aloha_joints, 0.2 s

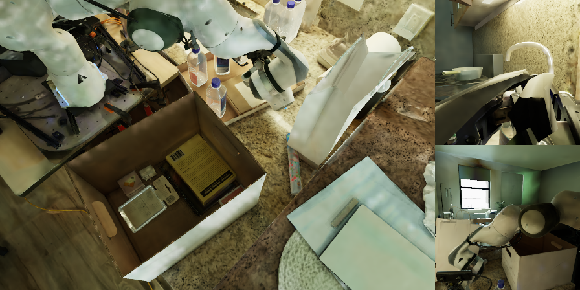R joints 33 69 8 -75 69 68 38, 252 545 195, -88 42 23, 43 90 -2, 29. Camera 756 -140 883, -31 33 -89, 74 68 -1
[0.569, 1.208, 0.146, -1.315, 1.206, 1.194, 0.657, 0.33]

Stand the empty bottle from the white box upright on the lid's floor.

[0.581, 1.290, 0.153, -1.192, 1.191, 1.166, 0.699, 0.17]
